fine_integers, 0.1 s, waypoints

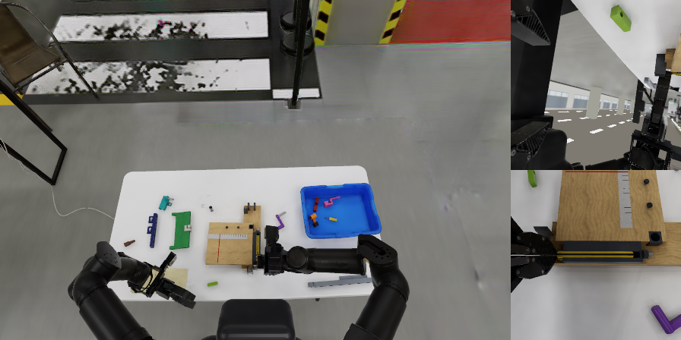R 331 -9 40, 9 25 -96, -2 -97 -25, 0. L 179 208 116, -39 -91 -13, 9 -18 98, 104. Camera 55 -30 1339, 49 2 -87, 1 -100 -2
33133,-863,4043,-28825,403,-1273,0,17851,20792,11574,17061,-2134,-4175,10420

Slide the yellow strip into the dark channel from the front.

33574,-818,4039,-28794,345,-1343,0,17870,20846,11643,17040,-2149,-4205,10420
